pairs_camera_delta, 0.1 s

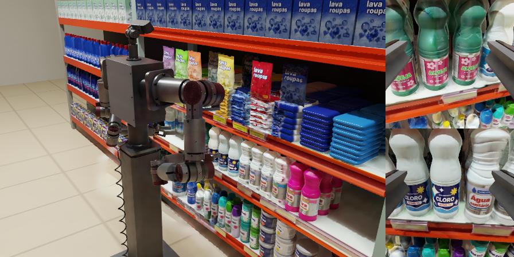R 107 119 1720, 75 -9 66, 65 27 -71, 76. L -118 12 2012, 93 1 38, 36 31 -88, 73. Camera 892, 0 -94 -34

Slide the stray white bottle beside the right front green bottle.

done
